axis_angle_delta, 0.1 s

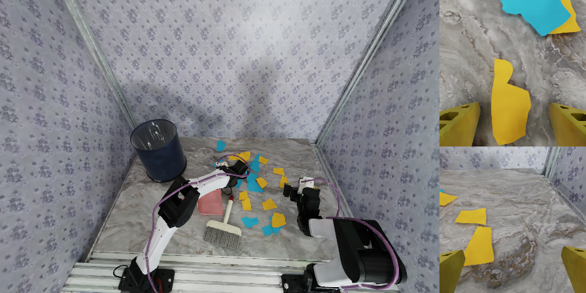R 375 -345 76, 90 -22 -39, -20 -98 7, 93. L 437 27 13, 51 20 -83, 37 -93 0, 65. Camera -65 9 831, 68 4 -73, 4 -100 -2

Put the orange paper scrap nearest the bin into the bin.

right position: 0.0 0.0 0.0
left position: -0.1 0.1 -0.3; rotation: -0.10 0.99 -0.09 1.1; gripper: 6.1
